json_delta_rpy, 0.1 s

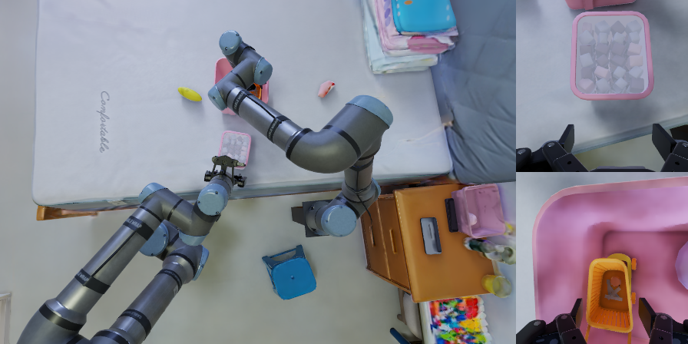R 607 -77 97, -2 -28 -96, 8 96 -28, 66. L 215 60 171, 34 -9 -93, -25 -97 0, 88. Camera 90 -6 1091, 13 -5 -99, -9 -100 4

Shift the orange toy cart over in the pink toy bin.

{"right": {"position": {"x": -0.1, "y": -0.2, "z": -1.7}}}
